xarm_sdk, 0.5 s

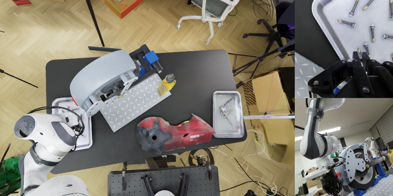R 487 419 92, -2 -10 -100, 51 86 -9, 13. Camera 461 135 904, 15 -15 -98, -13 -98 13
arm.set_servo_cartesian([486.8, 419.1, 92.3, -174.7, 2.1, 149.6])
arm.set_gripper_position(123)

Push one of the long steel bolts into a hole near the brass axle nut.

arm.set_servo_cartesian([452.0, 361.7, 130.6, -174.3, 2.9, 177.1])
arm.set_gripper_position(0)
